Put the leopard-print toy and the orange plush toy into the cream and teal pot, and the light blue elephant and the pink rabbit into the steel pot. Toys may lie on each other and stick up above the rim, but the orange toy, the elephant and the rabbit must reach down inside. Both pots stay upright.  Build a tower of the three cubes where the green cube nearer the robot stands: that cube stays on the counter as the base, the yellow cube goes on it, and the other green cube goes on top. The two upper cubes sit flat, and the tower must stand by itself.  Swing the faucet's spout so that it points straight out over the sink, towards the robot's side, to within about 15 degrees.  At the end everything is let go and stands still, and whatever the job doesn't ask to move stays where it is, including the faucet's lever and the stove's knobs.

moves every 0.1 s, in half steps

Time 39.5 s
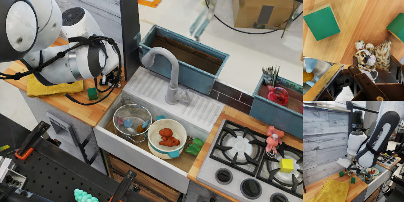C556 R468735429522596517508481598053e429589345

R497502495
R497502495
R497502495
R497502495
R497502495
R497502495
R497502495
R497502495
R497502495
R497502495
R497502495
R497502495
R490478486497498501490
R483456475497494501490
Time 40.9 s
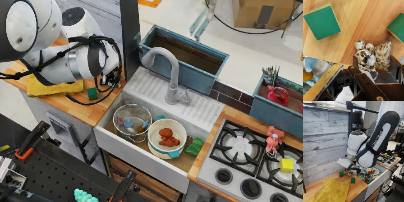C556 R468734429522596517507481598053e429588345

R474416450495484503490
R470380425490472505490
R495356395489464507460
R523344371487458508460
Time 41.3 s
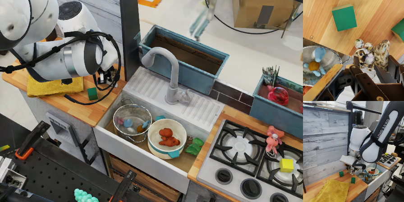C556 R466725422518597515494486599049e432578341

R567366354487454508460
R597394345485452508490
R617428349485452508490
R624454360485452508490
